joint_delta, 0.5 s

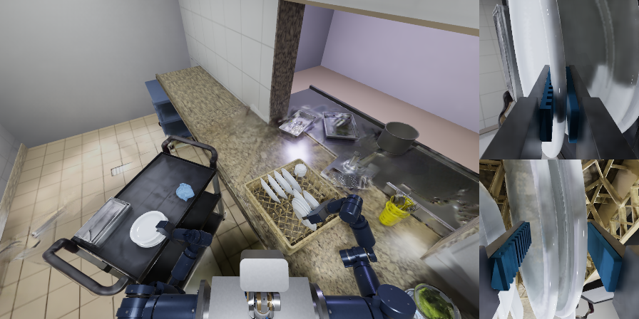R joints 153 -77 63 97 58 -114 14, 456 -291 177, 26 41 -87, -65 74 16, 40. L joints -95 -98 126 -111 72 115 22, 406 533 99, 32 80 -50, -20 -46 -86, 7. Camera -94 40 1181, 70 3 -71, 1 -100 -3

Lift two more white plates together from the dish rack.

R495499497496495509494460 L508493489502505486498518
